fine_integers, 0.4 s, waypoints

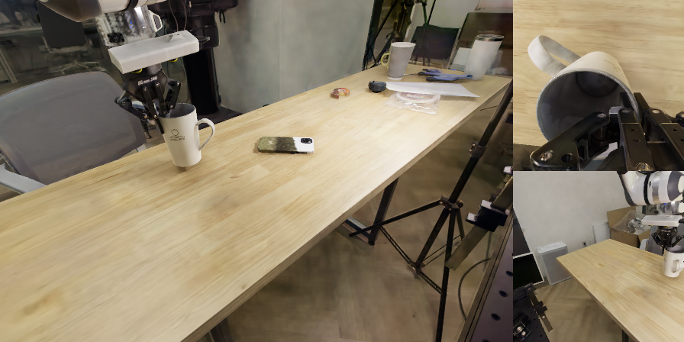R 723 21 122, 1 -7 -100, 1 100 -7, 6. Camera 214 208 351, 61 -54 -58, -69 -72 -5
72279,2133,12179,194,31255,-1080,586

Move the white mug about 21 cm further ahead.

72543,2142,10516,129,31421,-1106,0
